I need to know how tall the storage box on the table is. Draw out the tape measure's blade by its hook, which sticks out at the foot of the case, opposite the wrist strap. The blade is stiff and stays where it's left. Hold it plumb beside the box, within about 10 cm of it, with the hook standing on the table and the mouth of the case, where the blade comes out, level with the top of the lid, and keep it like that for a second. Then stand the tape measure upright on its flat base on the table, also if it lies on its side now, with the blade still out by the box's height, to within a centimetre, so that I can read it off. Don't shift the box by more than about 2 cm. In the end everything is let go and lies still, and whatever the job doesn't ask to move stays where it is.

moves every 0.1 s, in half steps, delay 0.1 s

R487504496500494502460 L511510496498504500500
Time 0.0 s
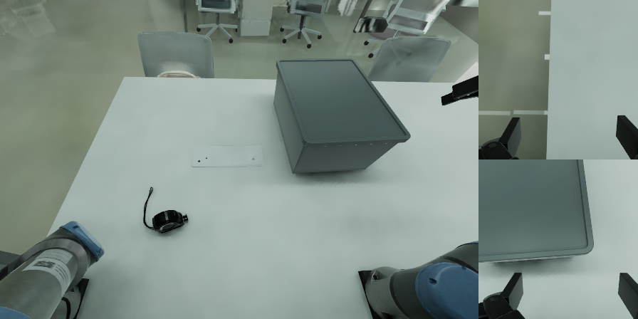C555 R631575342499589547600500502087 L359571334496587549600501507087

R472508493502488502460 L525522490498510500500
R440518482505474503461 L553546478494522503500
R418522474507464505477 L572562469495530505500
R390530465510452508494 L596584458491540506500
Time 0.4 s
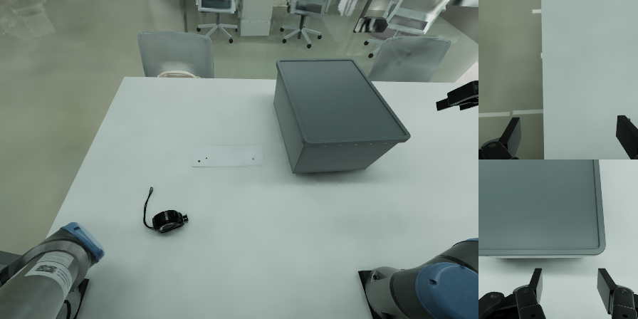C555 R624577340493588548599501512051 L365577331499588547600502498087

R375534461512446508500 L605596453491544506500
R367538459512442508500 L615602451489548506500
R367538459510442508500 L613602451489548506500
R369538458510442508500 L613602451489548508500
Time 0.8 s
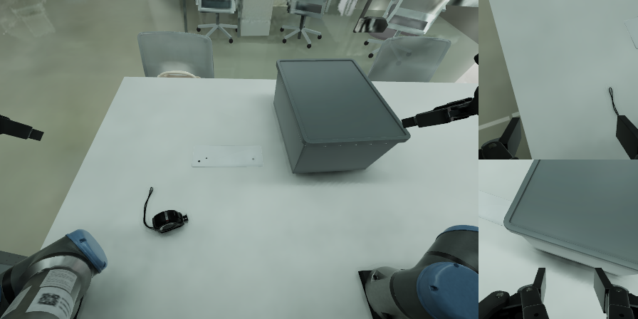C555 R601584333472583548589504545047 L385594323508591541595504470087

R368538456512442508500 L613602449489548508500
R368536456512442510500 L615602449489550508500
R368536456510442510500 L613602449489548506500
R368538456510442508500 L613604451489548506500
